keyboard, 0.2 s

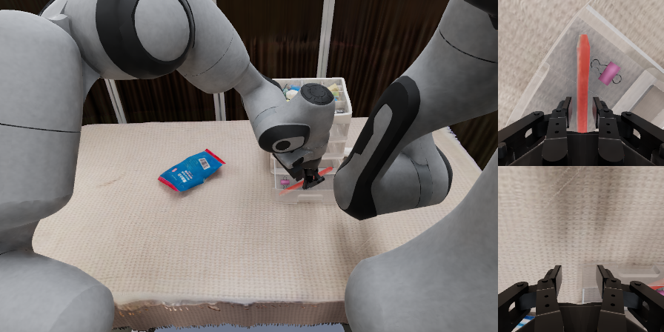R 249 589 547, 1 95 33, -100 0 2, 40. L 134 641 658, 2 97 23, -53 -19 83, 26. Camera 675, -2 66 75, 100 3 0

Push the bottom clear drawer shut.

L> r13 s4 x1
